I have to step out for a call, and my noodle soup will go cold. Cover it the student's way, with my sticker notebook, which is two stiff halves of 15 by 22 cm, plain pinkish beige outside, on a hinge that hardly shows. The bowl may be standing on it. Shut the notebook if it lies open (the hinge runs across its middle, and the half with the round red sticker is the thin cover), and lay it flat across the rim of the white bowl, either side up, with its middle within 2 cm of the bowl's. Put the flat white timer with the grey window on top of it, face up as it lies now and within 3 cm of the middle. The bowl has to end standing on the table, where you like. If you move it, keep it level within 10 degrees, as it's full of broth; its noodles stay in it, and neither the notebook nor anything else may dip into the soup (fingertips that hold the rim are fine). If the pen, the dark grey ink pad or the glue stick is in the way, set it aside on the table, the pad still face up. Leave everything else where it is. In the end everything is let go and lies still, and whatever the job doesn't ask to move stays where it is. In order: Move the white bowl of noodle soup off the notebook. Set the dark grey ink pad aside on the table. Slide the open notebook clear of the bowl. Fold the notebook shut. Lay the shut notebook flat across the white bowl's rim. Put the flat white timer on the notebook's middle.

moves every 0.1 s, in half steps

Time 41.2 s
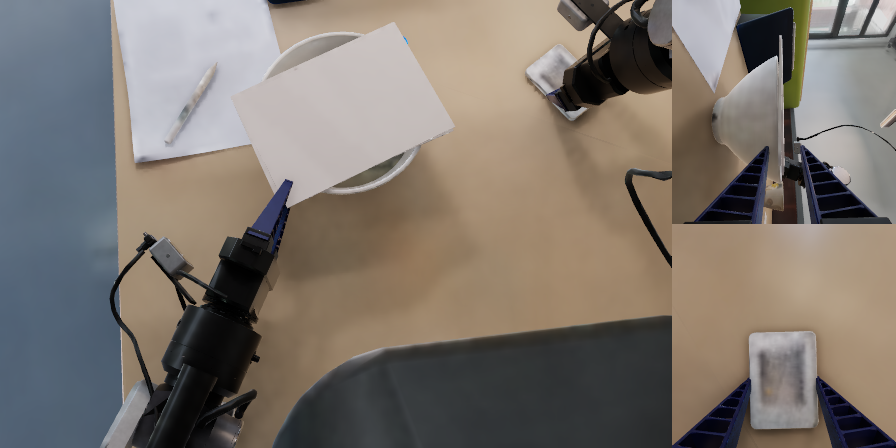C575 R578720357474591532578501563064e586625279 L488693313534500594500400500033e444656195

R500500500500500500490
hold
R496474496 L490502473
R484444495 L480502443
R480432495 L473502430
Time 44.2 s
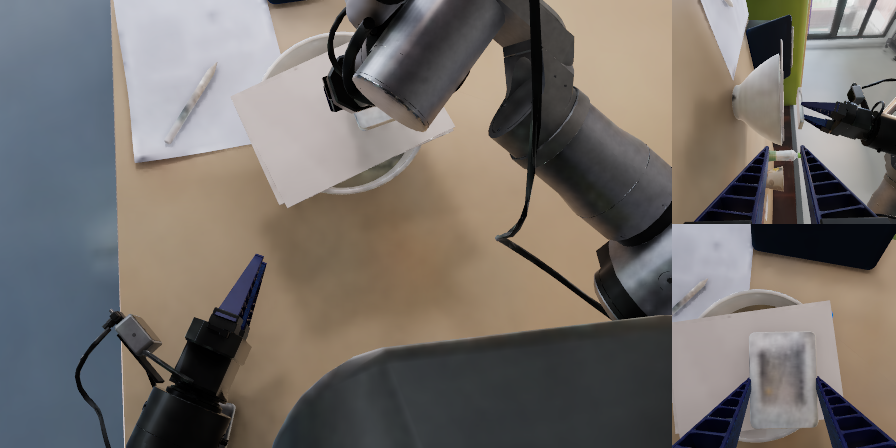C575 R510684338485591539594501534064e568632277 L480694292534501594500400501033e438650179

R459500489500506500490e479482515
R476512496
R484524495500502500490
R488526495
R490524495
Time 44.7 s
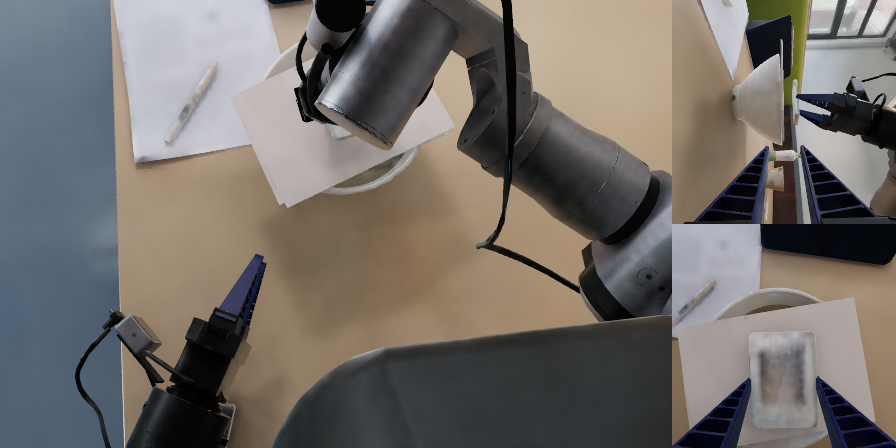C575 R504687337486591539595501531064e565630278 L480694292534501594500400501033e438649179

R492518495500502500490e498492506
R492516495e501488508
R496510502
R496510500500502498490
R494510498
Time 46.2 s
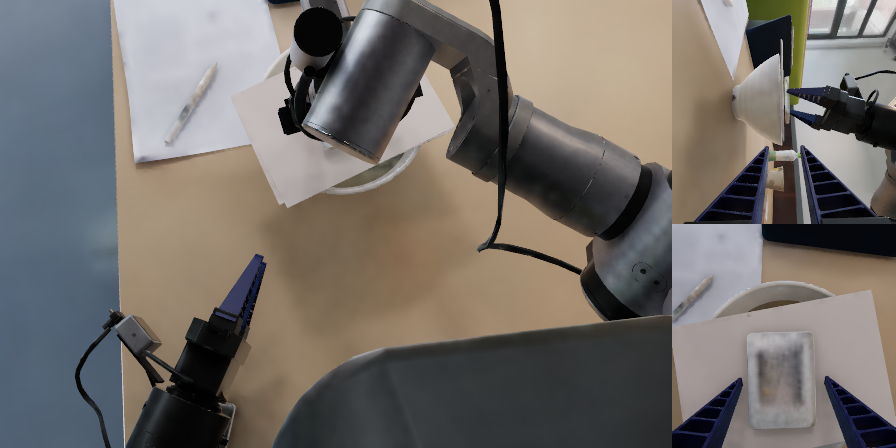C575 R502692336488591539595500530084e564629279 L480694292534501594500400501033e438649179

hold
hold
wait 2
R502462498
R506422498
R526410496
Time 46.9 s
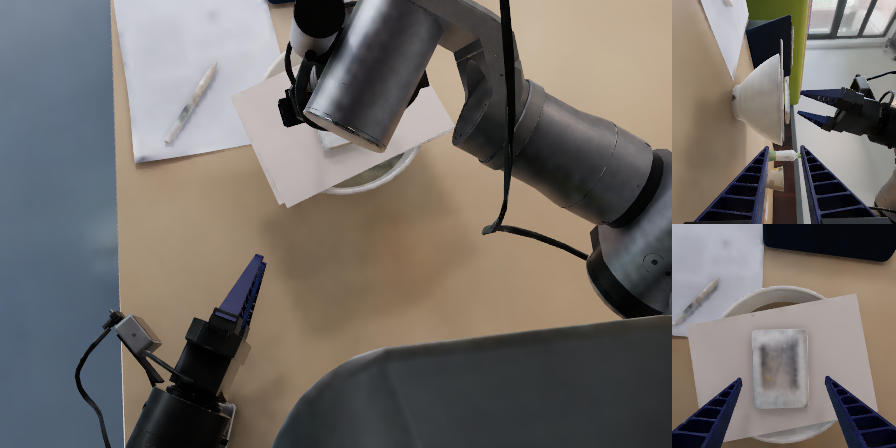C575 R504683335488591539595500530085e566626281 L480694292534501594500400501033e438649179

R545420487
R559430482
R561432480e567464511
R535462490e545470511
R510484501
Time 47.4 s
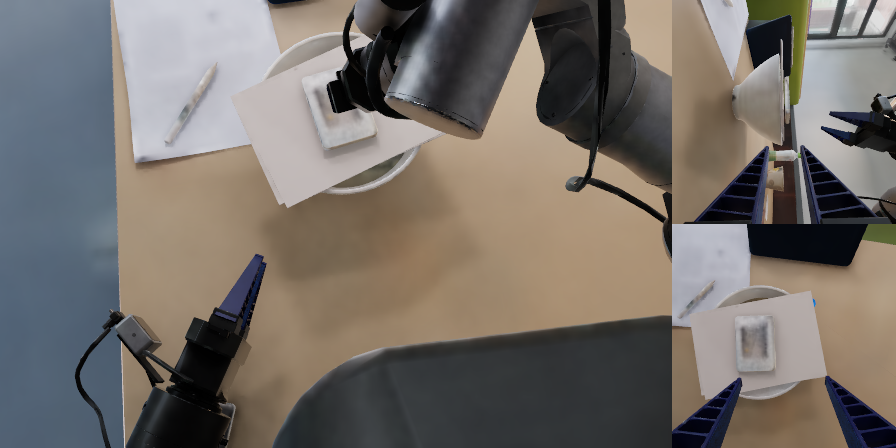C575 R515668331487591539596500530085e578620283 L480694292534501594500400501033e438649179

hold
hold
hold
hold
hold
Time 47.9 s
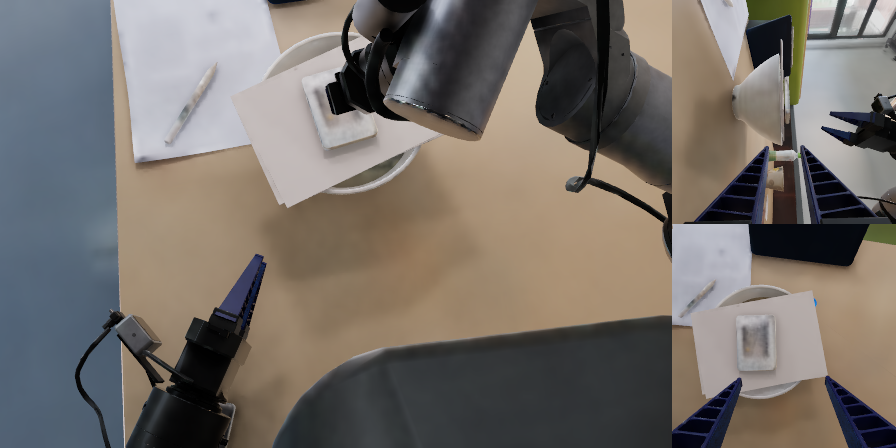C575 R515668331487591539595500530085e578620283 L480694292534501594500400501033e438649179

hold
hold
hold
hold
hold
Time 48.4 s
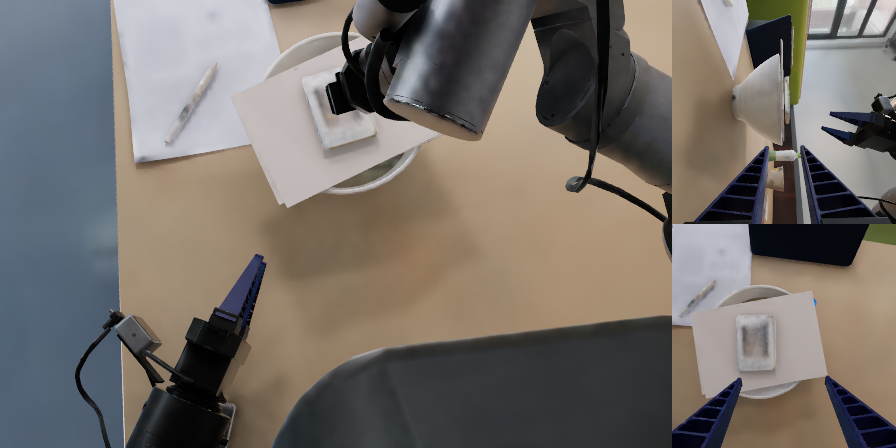C575 R515668331487591539595500530085e578620283 L480694292534501594500400501033e438649179

hold
hold
hold
hold
hold
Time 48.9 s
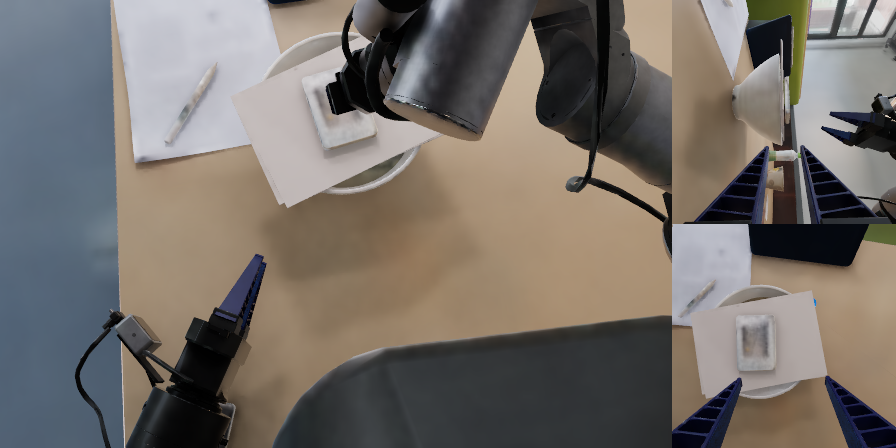C575 R515668331487591539595500530085e578620283 L480694292534501594500400501033e438649179

done
